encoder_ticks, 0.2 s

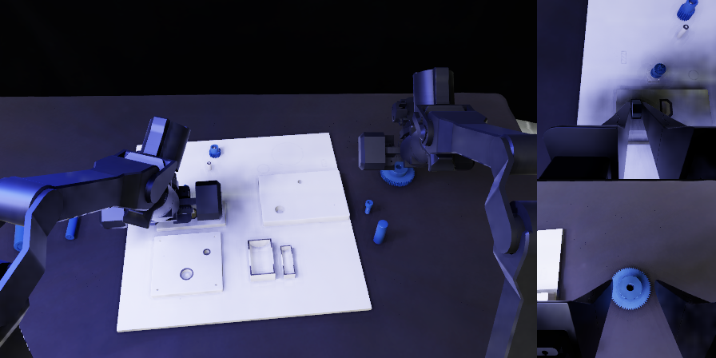R joints 0 113 76 -17 0 1, 493 -256 50, 58 -1 -82, -2 -100 0, 49. L joints -17 101 58 -19 -10 -19, 391 160 32, 49 3 -87, 8 -100 1, 13. Camera -120 -2 713, 65 -1 -76, -1 -100 0
2045,3339,2909,1852,2054,2054,49,1850,3195,2705,1832,1930,1828,13

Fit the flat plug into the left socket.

2050,3362,2887,1893,2056,2057,49,1850,3195,2706,1831,1929,1828,21
